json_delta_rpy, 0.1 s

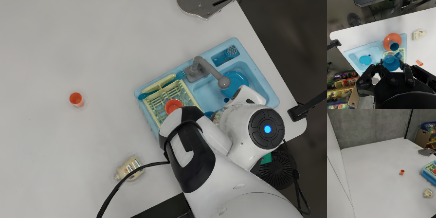R 385 -238 228, 25 3 -97, 22 97 9, 58. Camera 284 -49 1097, 22 -11 -97, -45 -89 0

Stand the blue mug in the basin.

{"arm": {"position": {"x": -0.3, "y": -10.0, "z": -7.0}, "rotation": {"roll": -0.2, "pitch": 0.5, "yaw": -0.6}, "grip": 0.20}}
